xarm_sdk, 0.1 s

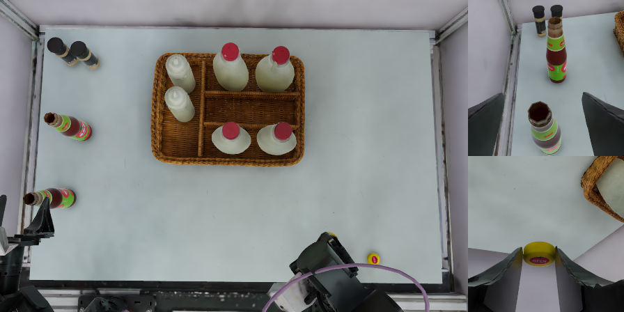R 205 -186 259, 21 10 -97, 77 59 23, 32. L 283 447 225, 99 -2 -10, -3 -100 -9, 82. Camera 302 1 1008, 11 0 -99, 1 -100 0
right.set_servo_cartesian([205.3, -186.2, 259.4, 166.6, 2.7, 127.0])
right.set_gripper_position(320)
left.set_servo_cartesian([283.3, 447.5, 225.4, -137.4, -82.0, -44.0])
left.set_gripper_position(815)

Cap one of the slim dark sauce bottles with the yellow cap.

right.set_servo_cartesian([205.0, -186.4, 259.2, 166.7, 2.6, 127.1])
right.set_gripper_position(207)
left.set_servo_cartesian([258.1, 449.5, 195.8, -134.6, -80.8, -48.1])
left.set_gripper_position(825)
